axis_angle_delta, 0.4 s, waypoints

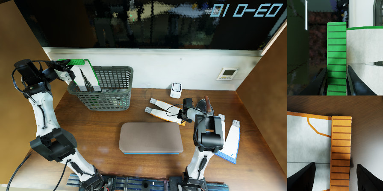R 422 -318 22, 37 -16 -91, -42 -91 -1, 61. L 490 390 482, 89 -46 -4, -5 -1 -100, 27. Camera -63 -19 862, 65 2 -76, 1 -100 -2

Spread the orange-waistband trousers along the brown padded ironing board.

right position: -0.2 -0.2 -0.2; rotation: -0.57 0.65 -0.51 1.0; gripper: 6.0
left position: 0.1 0.1 -0.1; rotation: -0.55 0.81 0.21 0.4; gripper: 0.0
